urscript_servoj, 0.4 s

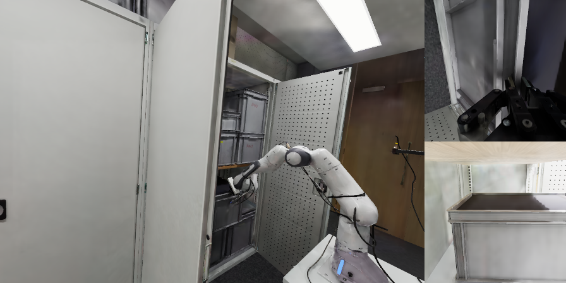R joints 18 40 -7 -106 39 186 63, 769 81 324, 64 1 -77, 77 1 64, 15. Camera -156 972 854, 81 -58 -8, -57 -82 9
servoj([0.3141, 0.6967, -0.1138, -1.8485, 0.6861, 3.2538, 1.1047])
rq_move(212)

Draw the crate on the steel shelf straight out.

servoj([0.2031, 0.6266, 0.0289, -1.9772, 0.6792, 3.3745, 1.0590])
rq_move(255)
